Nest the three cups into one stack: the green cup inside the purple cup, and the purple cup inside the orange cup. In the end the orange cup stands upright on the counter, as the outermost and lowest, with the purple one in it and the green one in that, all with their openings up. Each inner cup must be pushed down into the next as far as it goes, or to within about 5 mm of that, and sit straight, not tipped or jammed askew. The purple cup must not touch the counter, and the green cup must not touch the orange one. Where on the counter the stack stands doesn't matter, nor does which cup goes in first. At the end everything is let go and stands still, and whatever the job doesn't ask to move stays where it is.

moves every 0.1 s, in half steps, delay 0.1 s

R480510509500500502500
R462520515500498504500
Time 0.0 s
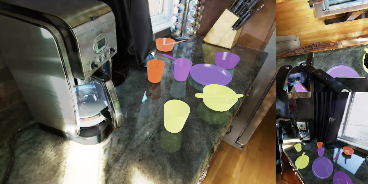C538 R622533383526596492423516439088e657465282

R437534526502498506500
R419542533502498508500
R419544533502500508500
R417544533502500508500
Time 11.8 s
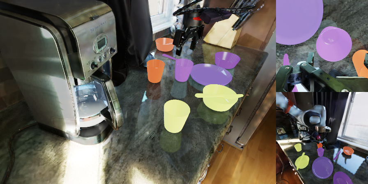C538 R550578415498600500421499438088e619465327

R502506502
R500504500
hold
hold
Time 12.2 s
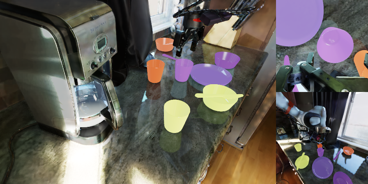C538 R550579415498600500421499439088e619465327

hold
hold
hold
hold
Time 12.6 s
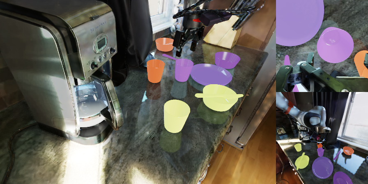C538 R550579415499600501421500439088e619465327

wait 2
R504510498
R508520496
R508536496
R506546496
R504542498
R502538500
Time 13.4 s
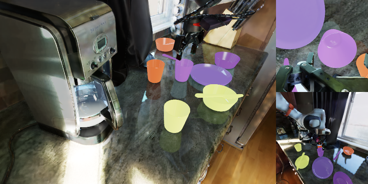C538 R551583414499600501421500439088e618466328

R500530500
R500526500
R500522500
R500518500
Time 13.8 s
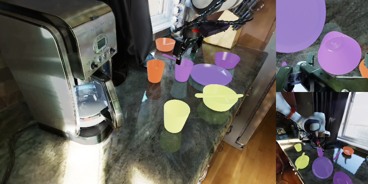C538 R552588414499600501421500439088e617467329

R500518500
R500518500
R500518498
R500514498498500500460
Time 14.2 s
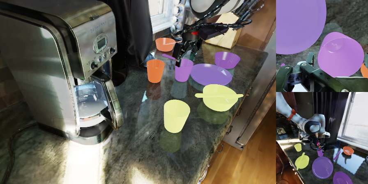C538 R552590414500600502421501439088e616467330

R500510498498500500460
R498506500498500500460
R498504500498500502460
R498504500498500502460
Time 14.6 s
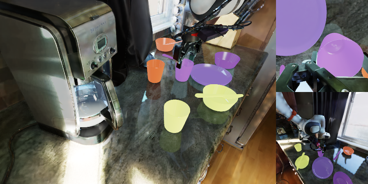C538 R552591414500600501421501439077e615467331

R498504500498500502460
hold
hold
hold
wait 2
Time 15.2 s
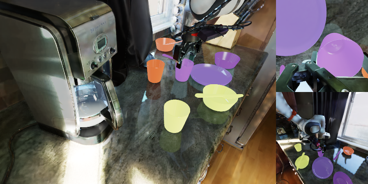C538 R552591414499600501420500440077e615467331

hold
R498504498
R498504498
R498504498
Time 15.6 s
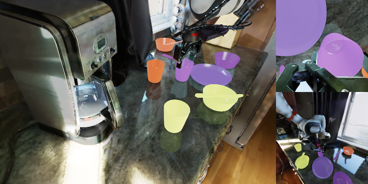C538 R552591415499600501420500439077e616467331

R498504498
R498504498
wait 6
R498484498
R498464498
R498430498
R498396498
R490366496500496498490
R484348493500494498490
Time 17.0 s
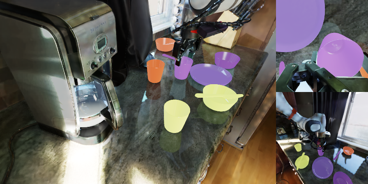C538 R550587415499600500421499439077e616467330

R466362489500490496490
R450382488502486496490
R434418488502486494490
R426444488502486494490
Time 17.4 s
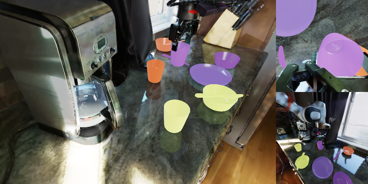C538 R543571414497600500424498435077e618466327

R428464494500488492490
R436474502500492492490
R446478508502494492490
R458476509502496492490
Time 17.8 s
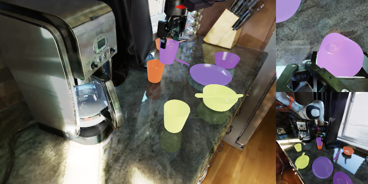C538 R530568411497600499429498429077e613467329

R468474509502496492490
R478470507504498492490
R484468507504498492490
R488468506504498492490
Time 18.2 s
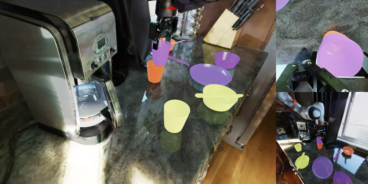C538 R524569411498600498431497427077e609470332

R492468506504498492490
R492468506504498492490
R494468506504498492490
R496468506506500492490
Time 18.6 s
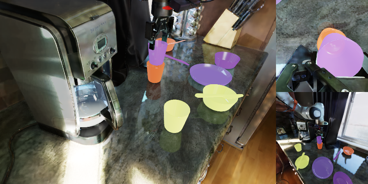C538 R520569411498600498433497426077e607471333

R502468506506500492490
R508468506506500492490
R514468508506502492490
R516468507506502492490
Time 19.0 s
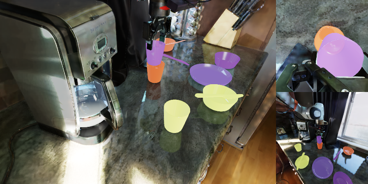C538 R518569411498600498433497426076e606472334

R516468507506502492490
R516468507506502492490
R512470506504502494490
R510478502
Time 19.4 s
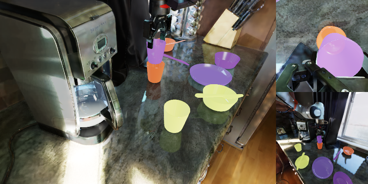C538 R519567412500600499434499425076e606472334

R508486498
R508494498
R506498498
R504500498
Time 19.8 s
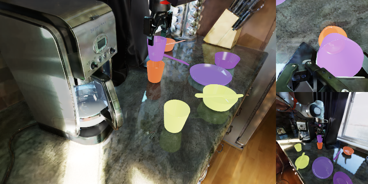C538 R520565412501600500433501426076e606472333

R504502496
R504502496
R502502496
R504502496
R502502496
hold
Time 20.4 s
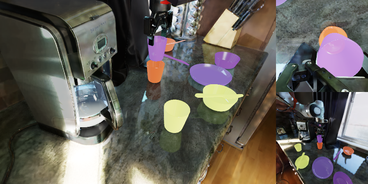C538 R520565412502600500433501426076e606472333

hold
hold
hold
hold
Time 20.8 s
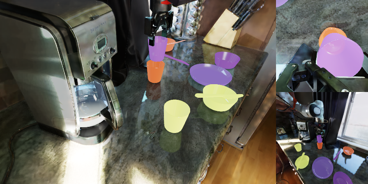C538 R521565412502600500433501426076e606471333

hold
R496512502
R496522502
R496536502
R494548504
R492562506
R492572506
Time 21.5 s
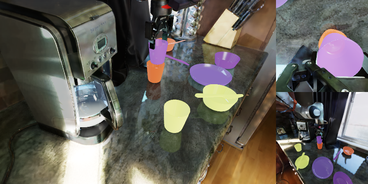C538 R521569411502600500433501426076e606472333

R490558508
R490558508
R488552510
R488548510
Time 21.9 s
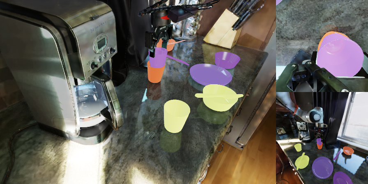C538 R521577411502600500433501426076e605473334

R490546510
R490542510
R490536510
R490532510
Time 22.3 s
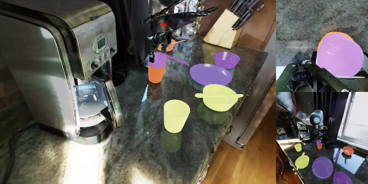C538 R521582411502600500433501426076e604474335

R490524510
R490524510
R490526510
R490528510
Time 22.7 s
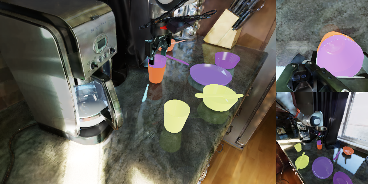C538 R521585411502600500433501426076e603474336

R490524510
R490520510
R490514510
R490514510
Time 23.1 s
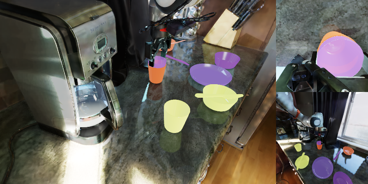C538 R521586411502600500433501426076e603475336

R490512510
R492512508
R492512508
R492512508
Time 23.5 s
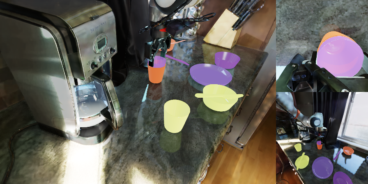C538 R521586411501600500433501426076e603475336

R494512506
R496512504
R496512504
R496512504
R496512504
R498512504
R498512502
R498512502
R498512502
R498512502
R498512502
R498512502500500500514
